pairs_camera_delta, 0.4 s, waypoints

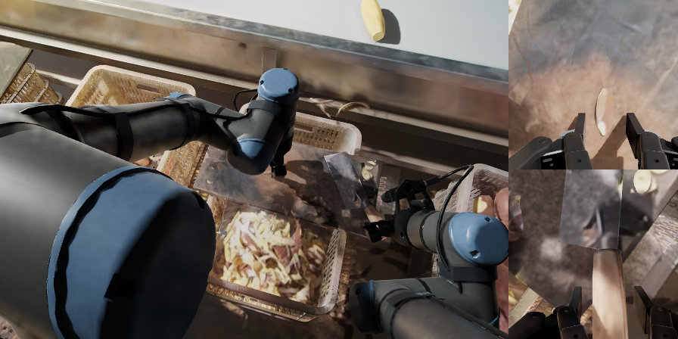R 298 127 782, -13 7 99, 94 -31 15, 48. L 52 -6 858, 1 47 88, -18 -87 47, 39. Camera 1053, -1 -47 -88

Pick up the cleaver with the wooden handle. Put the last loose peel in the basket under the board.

R: position x=+0 y=+0 z=+0 grip=-43 | L: position x=+0 y=+2 z=+1 rotation rx=+0.0 ry=-0.1 rz=-0.3 grip=-39
